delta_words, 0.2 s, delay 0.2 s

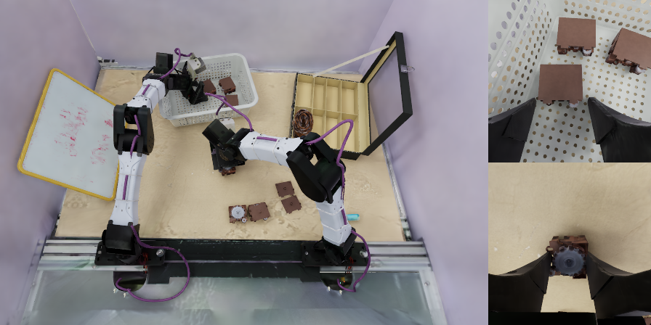R -19 950 491, -14 89 44, 97 3 23, 50. L -125 952 811, 77 49 41, 48 -2 -87, 78. Camera 975, 4 89 46, 100 -4 0

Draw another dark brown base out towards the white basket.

R right 11 up 3 away 8 tipaway 2 cw 3 tipright 1 open 21 L right 10 up 155 near 26 tipaway 9 ccw 2 tipright 1 open 1
